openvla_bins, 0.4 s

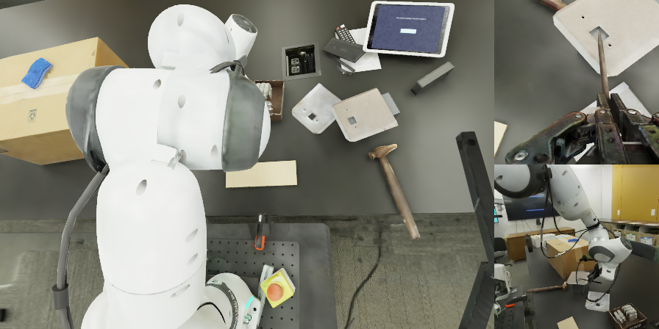R -153 -195 921, -43 41 80, -26 -91 33, 10. Camera 954, -20 -28 -94

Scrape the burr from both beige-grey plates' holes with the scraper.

128 128 128 130 132 125 0
